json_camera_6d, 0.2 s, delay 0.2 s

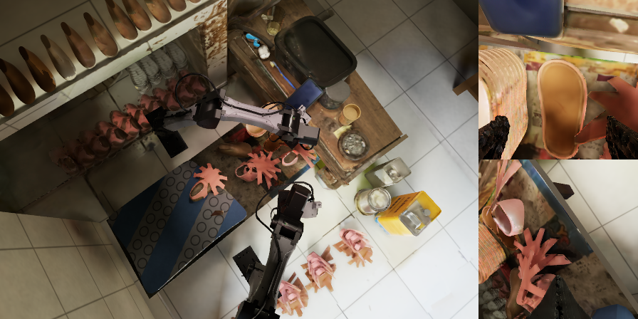R 165 128 1151, 12 -25 96, -4 97 26, 0. L 175 -111 1272, 10 -13 99, 71 70 2, 77. Camera 1311, 0 -23 -97
{"right": {"position": [0.165, 0.128, 1.151], "rotation": [0.992, 0.064, -0.105, -0.036, 0.966, 0.256], "gripper": 0.000}, "left": {"position": [0.175, -0.111, 1.272], "rotation": [0.698, -0.698, -0.162, 0.710, 0.704, 0.022], "gripper": 0.077}}

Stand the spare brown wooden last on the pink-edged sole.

{"right": {"position": [0.165, 0.128, 1.151], "rotation": [0.993, 0.064, -0.104, -0.035, 0.966, 0.256], "gripper": 0.000}, "left": {"position": [0.145, -0.116, 1.209], "rotation": [0.746, -0.622, -0.236, 0.633, 0.773, -0.037], "gripper": 0.072}}
